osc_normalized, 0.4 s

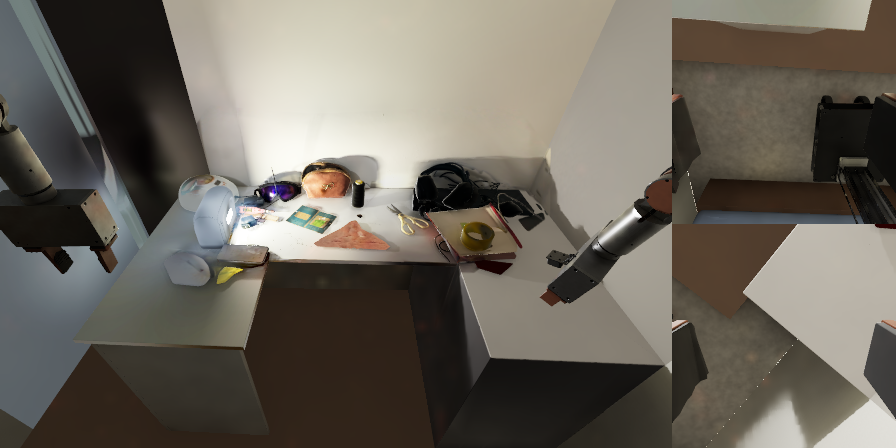R 576 -464 299, 25 -3 -97, 61 -77 19, 72. L 555 444 389, 1 0 -100, 2 -100 0, 72. Base. Camera 151 1 810, 78 -1 -63, 0 -100 1

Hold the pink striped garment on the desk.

[0.000, 0.000, 0.000, 0.000, 0.000, 0.000, -0.99, 0.001, -0.002, 0.000, 0.000, 0.000, 0.000, -1.00, 0.122, -0.024, 0.000]
